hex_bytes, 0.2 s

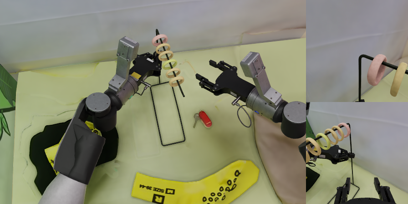R 145 887 398, -71 33 62, 68 10 73, 50. L 14 930 471, 54 34 77, 83 -12 -54, 4. Camera 1091, 0 94 33, 100 0 0

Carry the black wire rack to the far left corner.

8008008008008008004A484980B7E2800800800FFF
